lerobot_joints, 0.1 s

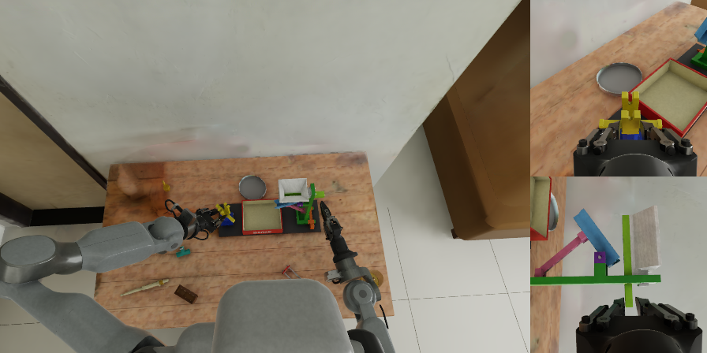R joints 80 -65 -142 123 -67 5 3, 454 -227 222, 97 25 -1, 1 2 100, 19. L joints 138 37 -69 -112 -89 6 -12, 480 118 102, 50 -49 -71, -70 -72 0, 30. Camera 48 -18 1272, 44 -2 -90, -4 -100 0
{"right_j1.pos": 80.1, "right_j2.pos": -65.4, "right_j3.pos": -142.2, "right_j4.pos": 123.4, "right_j5.pos": -67.4, "right_j6.pos": 5.4, "right_j7.pos": 3.5, "right_grip.pos": 21, "left_j1.pos": 137.6, "left_j2.pos": 37.0, "left_j3.pos": -69.0, "left_j4.pos": -111.6, "left_j5.pos": -88.9, "left_j6.pos": 6.2, "left_j7.pos": -11.9, "left_grip.pos": 34}

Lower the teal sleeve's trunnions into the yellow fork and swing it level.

{"right_j1.pos": 80.1, "right_j2.pos": -65.4, "right_j3.pos": -142.2, "right_j4.pos": 123.4, "right_j5.pos": -67.4, "right_j6.pos": 5.4, "right_j7.pos": 3.5, "right_grip.pos": 21, "left_j1.pos": 137.4, "left_j2.pos": 36.7, "left_j3.pos": -68.9, "left_j4.pos": -111.9, "left_j5.pos": -88.7, "left_j6.pos": 6.2, "left_j7.pos": -11.9, "left_grip.pos": 43}
